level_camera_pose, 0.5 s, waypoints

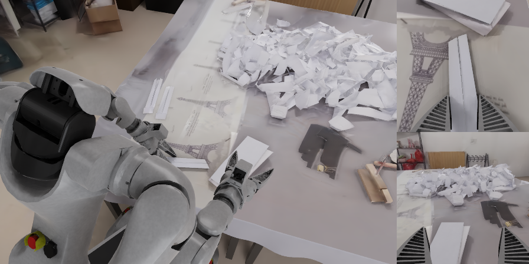R 180 751 483, 47 39 79, 86 1 -52, 119. L -112 958 629, 53 85 -8, -16 1 -99, 44. Camera 985, 0 77 63, 100 0 0
R545688371547539579586501448119 L472739407553585492484501401044

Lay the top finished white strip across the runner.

R545688371547539579586501448118 L472741406552585492484500401062
